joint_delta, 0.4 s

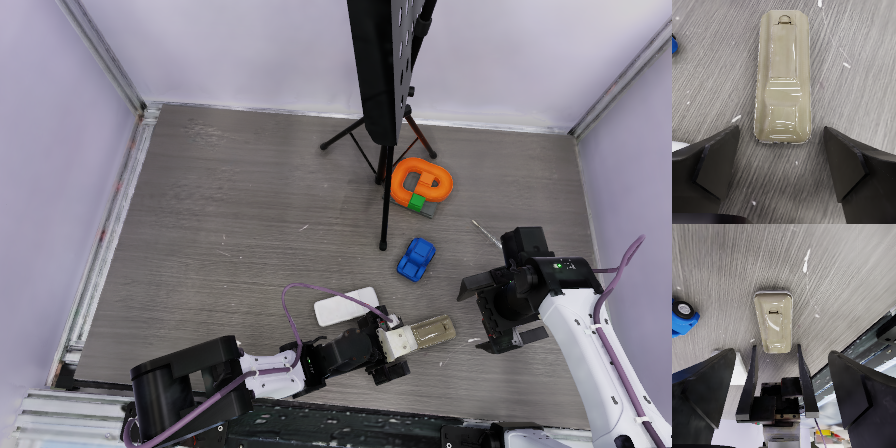R joints 5 82 63 -72 0 76, 221 -249 113, -1 0 -100, -94 -34 1, 86. L joints -66 110 41 44 1 1, 182 -116 19, 34 -83 -44, -93 -38 0, 79. Camera 61 6 892, 40 2 -92, 7 -100 1

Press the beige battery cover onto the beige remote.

R500502500500500500501 L501465510489507503501
